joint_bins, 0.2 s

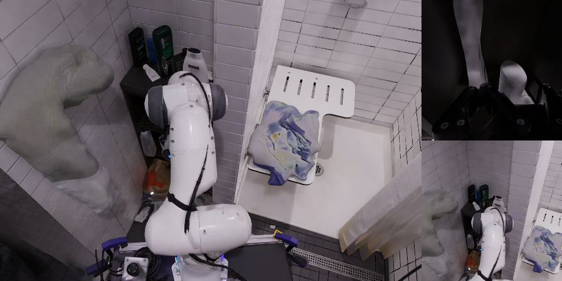R joints 0 52 3 -111 -149 127 -13, 689 -37 -69, 84 -36 -41, -40 -92 0, 50. Camera -264 -2 1054, 59 -6 -80, -11 -99 0

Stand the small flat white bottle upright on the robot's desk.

133 128 124 128 130 129 130 26
